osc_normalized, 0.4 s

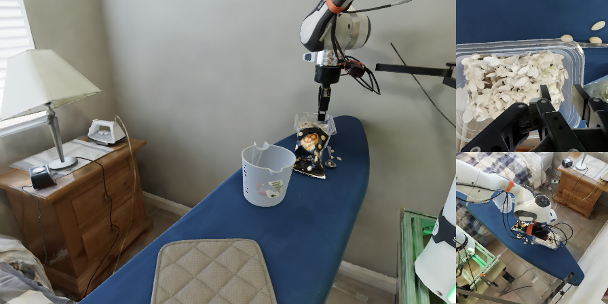R 361 -409 104, 1 1 -100, -21 98 1, 30. Camera 202 590 432, 41 -80 -43, -89 -45 -1

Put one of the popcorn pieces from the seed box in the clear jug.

[-0.003, -0.005, -0.003, 0.000, 0.000, 0.000, 0.30]
